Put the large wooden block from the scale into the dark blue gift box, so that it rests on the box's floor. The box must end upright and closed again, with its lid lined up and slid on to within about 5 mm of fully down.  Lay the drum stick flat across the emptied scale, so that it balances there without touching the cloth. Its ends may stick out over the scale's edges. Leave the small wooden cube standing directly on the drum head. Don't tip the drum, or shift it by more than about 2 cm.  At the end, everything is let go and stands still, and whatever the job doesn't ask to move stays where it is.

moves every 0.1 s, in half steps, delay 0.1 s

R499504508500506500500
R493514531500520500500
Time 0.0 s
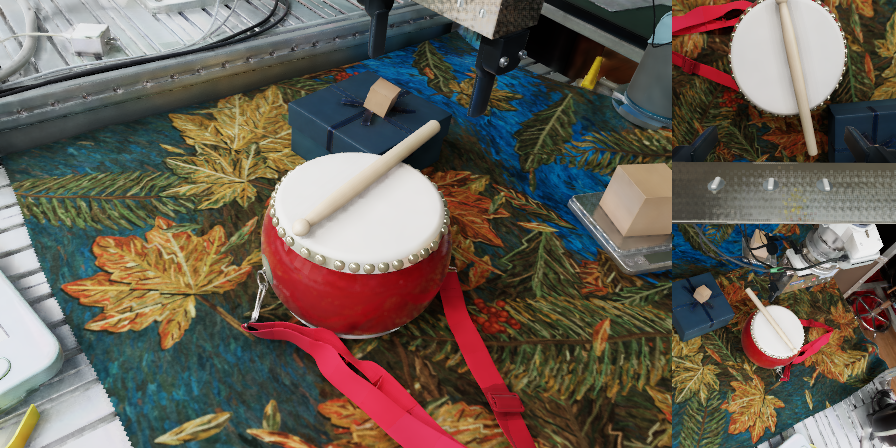C542 R521557356502600500562499421110

R485528562500542500500
R476544601502566502500
R474560638502590502500
R478574667502608502500
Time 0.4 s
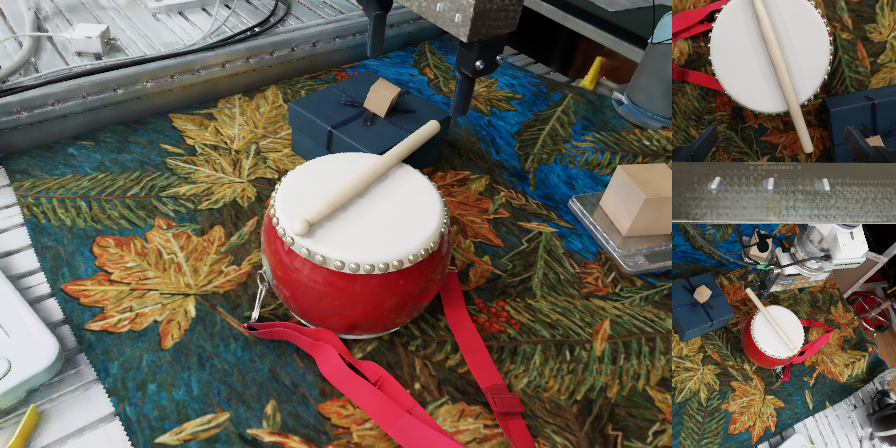C542 R520561362502600500549499413110

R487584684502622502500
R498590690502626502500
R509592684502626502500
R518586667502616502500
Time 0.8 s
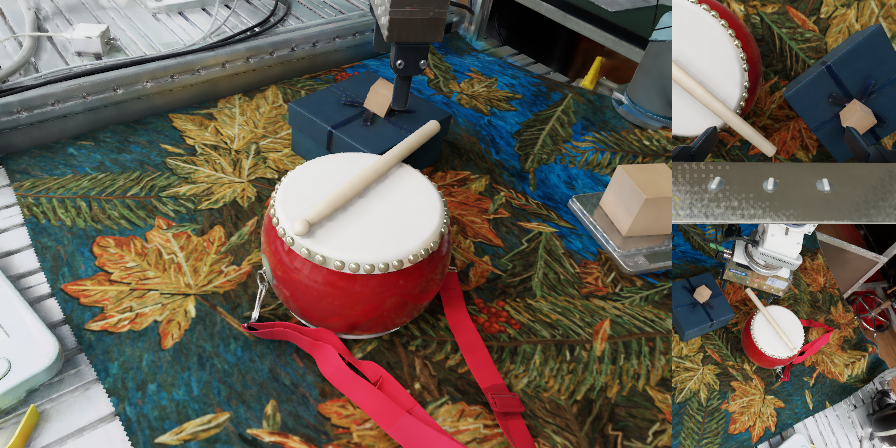C542 R518571383501600500503500400110

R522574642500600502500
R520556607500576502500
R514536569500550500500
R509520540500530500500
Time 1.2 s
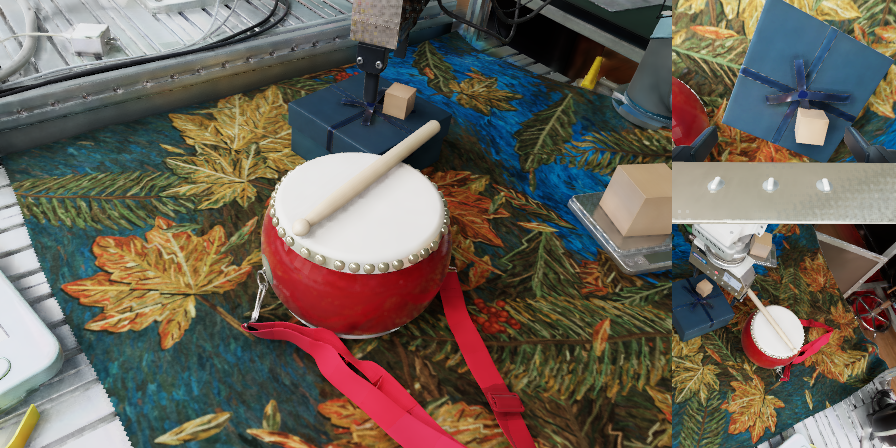C542 R520580401500600500461500408110

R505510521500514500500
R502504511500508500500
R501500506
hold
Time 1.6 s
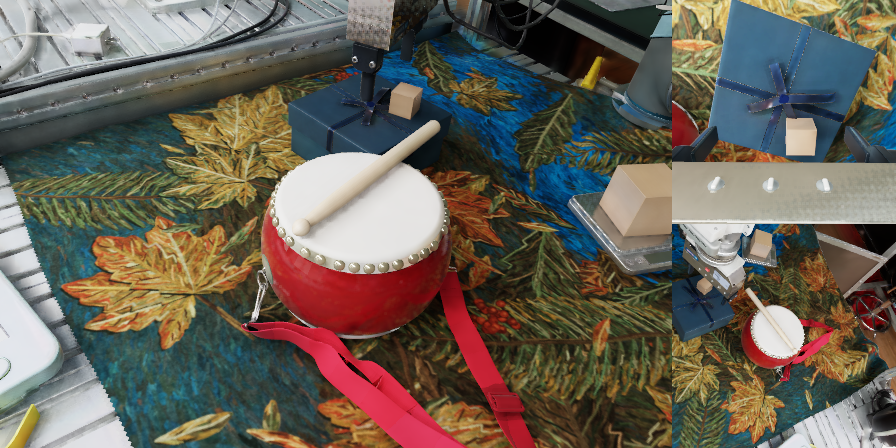C542 R521582404501600500453500412110

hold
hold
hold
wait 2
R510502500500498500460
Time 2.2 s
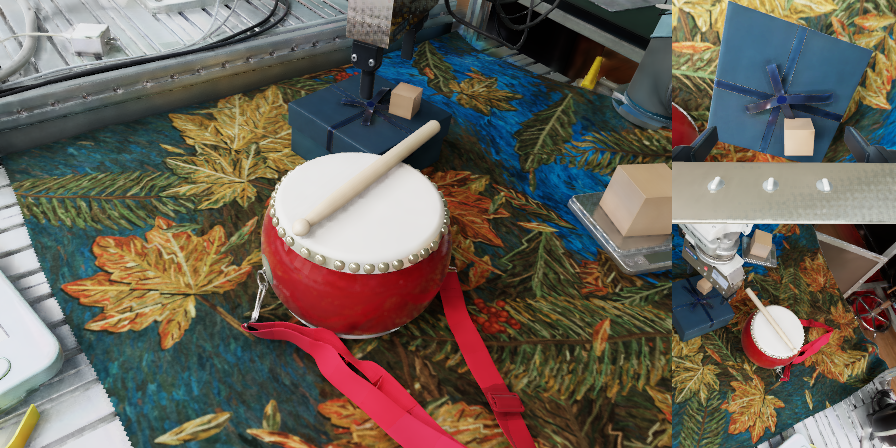C542 R521582405501600500452500412110

R520504501500500500460
R528504503500500500460
R528504503500500500479
R524510502500500500491
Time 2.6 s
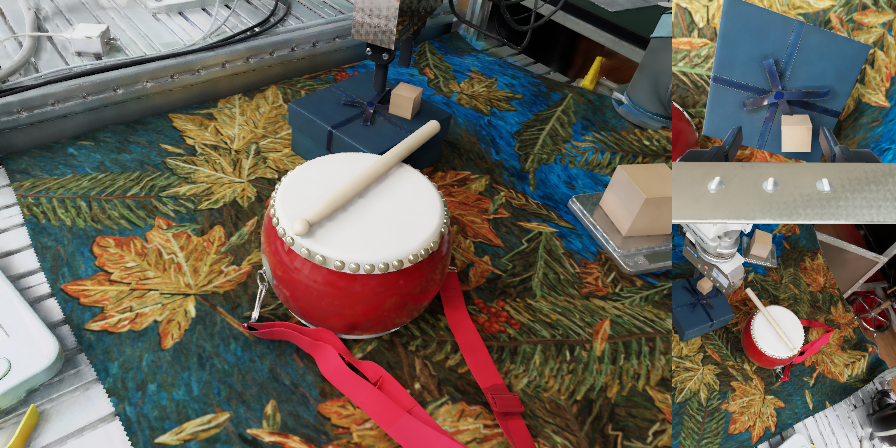C542 R523582405501600500452500412063

R522514502
R518520501
R516522503
R514522502
